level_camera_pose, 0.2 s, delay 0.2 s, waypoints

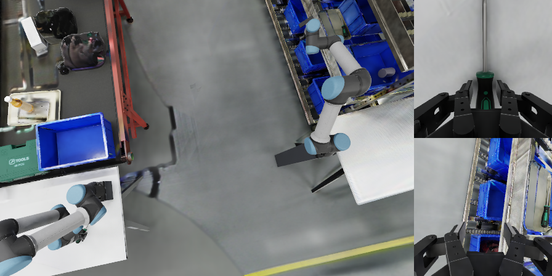R 740 1319 1055, 34 84 43, 81 -49 32, 56. L -909 1626 -354, 0 100 0, 88 0 -47, 35. Camera 1650, 0 98 21, 100 0 0
R685830514534584543581451532056 L273906162500600500588500453035

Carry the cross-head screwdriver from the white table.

R685830514533584543581451532056 L273905161500600499588500453019
